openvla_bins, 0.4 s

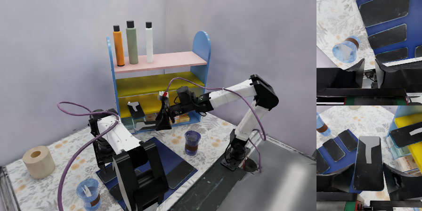R -5 86 929, -93 32 18, -2 -53 85, 74. L -189 241 724, -16 71 68, 91 -16 39, 26. Camera 750, 0 -84 -54

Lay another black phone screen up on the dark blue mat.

126 161 154 125 82 97 147 140 128 161 162 132 82 77
